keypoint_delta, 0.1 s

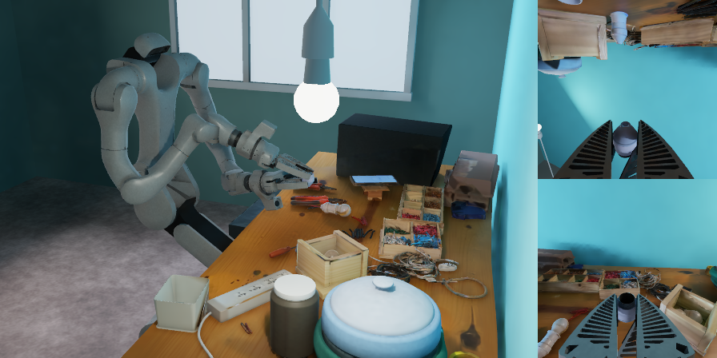R 121 598 1691, 89 38 -25, -27 0 -96, 31. L 126 629 1688, 72 -25 -64, 66 -1 75, 41. Camera 828, 0 34 94, 100 0 0

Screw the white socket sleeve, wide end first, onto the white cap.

R499501500499503495501502504 L500500500490500489510500512
